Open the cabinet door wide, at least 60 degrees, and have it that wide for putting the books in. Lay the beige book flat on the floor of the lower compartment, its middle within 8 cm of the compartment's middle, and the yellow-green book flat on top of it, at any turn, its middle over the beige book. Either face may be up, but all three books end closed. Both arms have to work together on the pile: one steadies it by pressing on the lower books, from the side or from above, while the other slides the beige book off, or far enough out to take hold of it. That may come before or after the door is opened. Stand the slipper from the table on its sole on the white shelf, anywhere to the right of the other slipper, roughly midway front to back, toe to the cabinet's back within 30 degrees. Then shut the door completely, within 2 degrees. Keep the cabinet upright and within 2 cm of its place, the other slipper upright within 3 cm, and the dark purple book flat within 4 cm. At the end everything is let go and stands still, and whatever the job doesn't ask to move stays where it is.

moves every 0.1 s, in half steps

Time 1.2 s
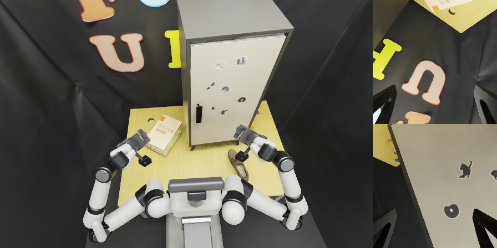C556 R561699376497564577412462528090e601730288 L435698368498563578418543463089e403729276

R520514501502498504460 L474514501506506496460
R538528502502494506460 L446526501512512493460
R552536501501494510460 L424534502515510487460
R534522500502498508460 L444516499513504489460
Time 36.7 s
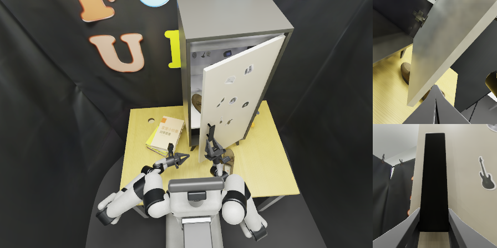C556 R521721380467422553585500553031e573765281 L495774380594505534531444424000e402742294

R500500498500500500524
R500502498500500500524
R500502498500500500522
R504500500500500502505
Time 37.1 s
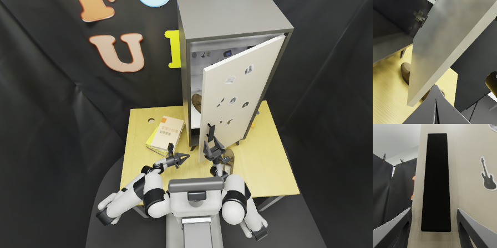C556 R521721380466422553585499553053e574765281 L495774380594505534531444424000e402742294

hold
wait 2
R515514477504500502500
R530526456508498502500
R522530463
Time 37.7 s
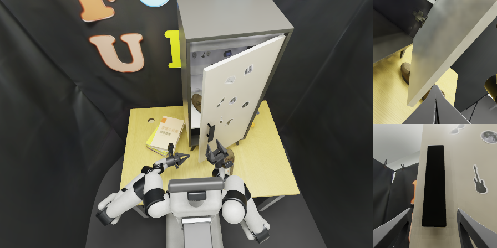C556 R525723374468420550585499553053e576763279 L495774380594505534531444424000e402741294

R527538481508502494500
R543544490519506491500e529490528 Le491486512
R544548500517506491500e528492534 Le491482514
R543528516517512487500 L494506502
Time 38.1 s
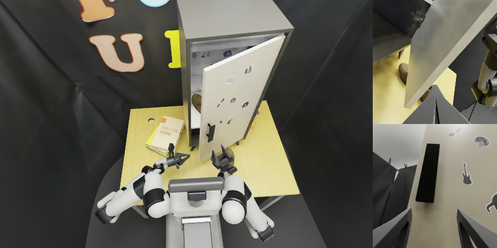C556 R533732372465417544586490549053e579761281 L496774380594505534531444423000e401740295

R550524531517520481500 L494506504
R537518528511516485500
R533516528509518484500
R540516530509524480500 Le491482514
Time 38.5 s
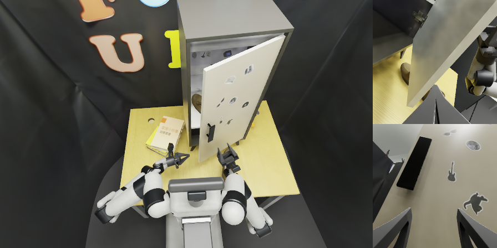C556 R541736378462418543590477536053e578763284 L495774380594505534531444424000e401740296

R556524539507532474500 Le491480516
R552520535507532476500 L496500504
R548518533503530480500 L525494517504496504500
R545516528501526482500 L555494525504494506500
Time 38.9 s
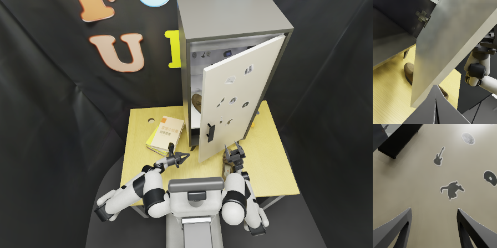C556 R551741384458423548590460516053e574766285 L497775382593508537535445424000e402740298

R537514522501520486500 L565486525506496504500
R539518526499522486500 L565482527510496507500
R541516528497524484500 L567486530509496511500e536534538
R539512526497522488500 L561486521508498506500e532526538
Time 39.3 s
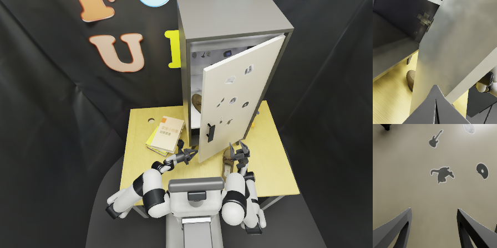C556 R559744388457429555587450504053e571768286 L509773387591511540540451423000e409749302

R543516528493522486500 L552486507510498509500
R550520537487528481500 L551494489511498511500
R558522543481528479500 L552494469510502509500
R554524543477524481500 L544490462508504504500e502496508
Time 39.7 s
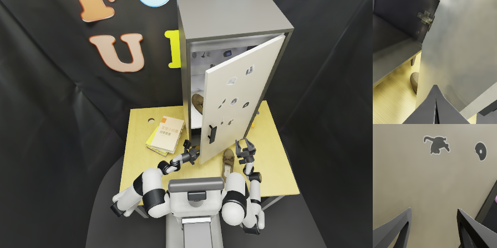C556 R567747394459438567581441495053e570768286 L516774388589516544546459421000e413752304

R554524547471518482500e508494496 L542486458508504504500e499492510
R552526547467514484500e516490495 L542486460512504507500
R552524543464506490500 L546484464516504507500
R548522539462500492500 L554482461514506505500
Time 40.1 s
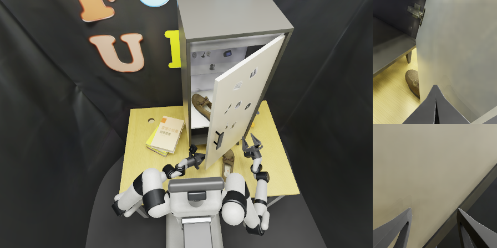C556 R579753403462459583574433500053e573766285 L522775381588519544548466419000e414753304

R548524531462492492500 L564480461516506505500e519508521
R547524522462486494500 L566482463518506507500e523508527
R550528511464480496500 L574484470520510507500
R550532499466476498500 L573492478522510509500
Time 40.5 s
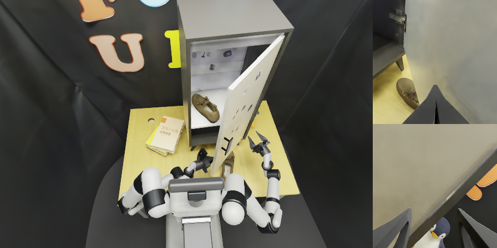C556 R590757408452484586570434527053e586757286 L536772374588518543546480414000e420756308

R551534483470472496500 L579496478521508513500
R550532469474470493500 L581496480523506513500
R531520480484482493500e519480511 L555490487516504507500
R528520471488484491500e512488507 L546492494514502507500
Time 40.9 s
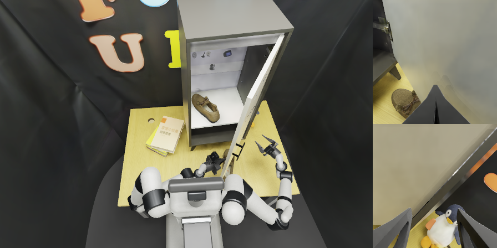C556 R599763403438498579562437547053e594749289 L548772373588520544546494411000e430761312

R526522453490478491500 L553496491517502511500
R538524454490482491500 L559496483517504511500
R527522451491482487500 L557490489518504509500e550520503
R521526441489480485500 L554494493521502511500e554522499
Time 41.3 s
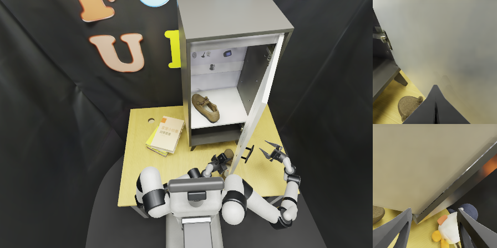C556 R603766395429506570552437557053e597747290 L556772373586522547546507412000e437763315

R530526433489482483500 L561498485517502511500
R530524431489484481500 L563498483517502511500
R524522433489484479500e503492484 L560492493521502511500
R500500500500500500500 L500500500500500500500
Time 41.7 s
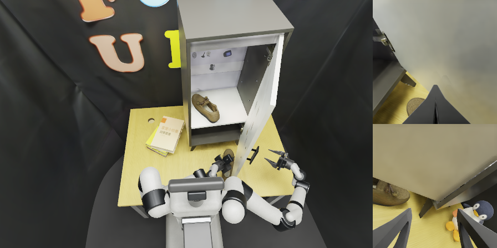C556 R609771381423520561537436567053e598744288 L562775375582525551548518414000e444766316

R500500500500500500500 L500500500500500500500
R496500496 L477510513508496506500
R509496490 L521512475506506506500
L513494483
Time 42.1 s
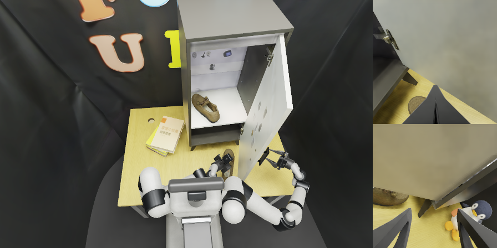C556 R609771381423520561536436567053e598744288 L560776377581525553550519415000e444766316

R498504498 L509494486
L509496486
L509496486
L507498488
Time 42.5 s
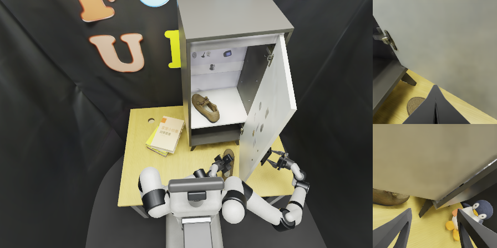C556 R609771381423520561536436568053e598744288 L561776376581525553549519415000e444766316

L502498494
hold
hold
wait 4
R505504488498498498500 L520494493504502500500
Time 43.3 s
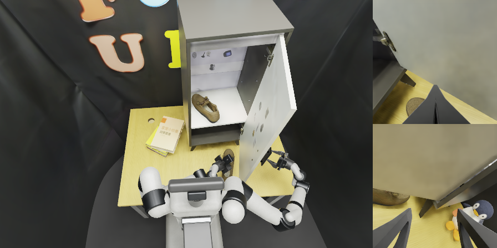C556 R609771381423521560536436568053e598744287 L561775376582525552548520415000e445766316

R509506478496496496500 L539486488508504502500
R511506475496496494500 L553482483510506503500
R511508475494496494500 L551478489512506501500e547514488
R507506484496498496500 L542490498512502505500e547516482
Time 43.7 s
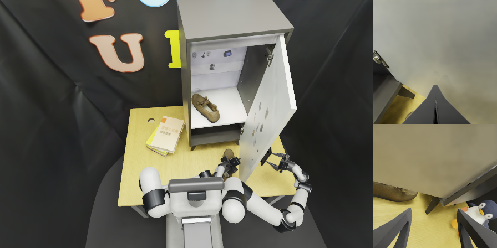C556 R610772377421525557531437571053e598744287 L569772373583522551545528415000e450767317

R504502494 L536502500506500504500
L534504506508498506500
L534498506508500506500
Re508490502 L534498508508500506500e540504496
